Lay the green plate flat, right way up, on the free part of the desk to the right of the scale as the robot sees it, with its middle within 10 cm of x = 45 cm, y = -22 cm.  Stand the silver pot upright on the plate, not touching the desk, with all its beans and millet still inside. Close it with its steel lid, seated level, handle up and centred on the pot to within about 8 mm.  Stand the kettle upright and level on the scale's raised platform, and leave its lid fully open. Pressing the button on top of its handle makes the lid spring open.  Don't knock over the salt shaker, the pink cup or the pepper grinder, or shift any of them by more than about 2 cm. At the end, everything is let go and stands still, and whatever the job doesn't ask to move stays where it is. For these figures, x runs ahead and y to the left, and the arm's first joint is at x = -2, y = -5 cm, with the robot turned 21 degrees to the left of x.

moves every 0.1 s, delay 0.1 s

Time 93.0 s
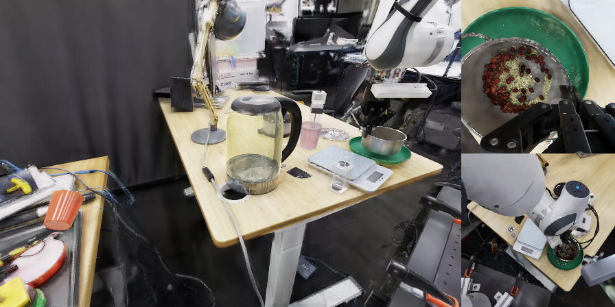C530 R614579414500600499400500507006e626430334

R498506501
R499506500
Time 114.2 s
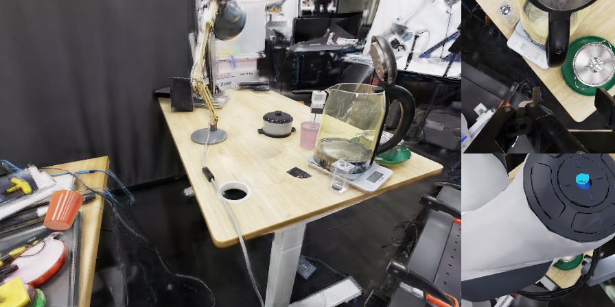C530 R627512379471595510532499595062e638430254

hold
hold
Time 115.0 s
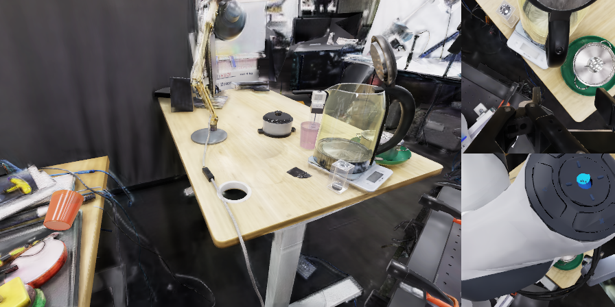C530 R627512379471595510532500595062e638429254

hold
hold
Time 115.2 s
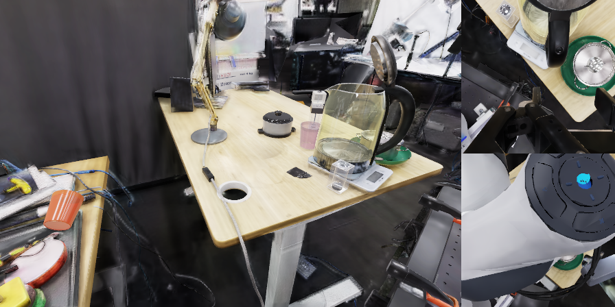C530 R627512379471595510532500595062e638429254

done
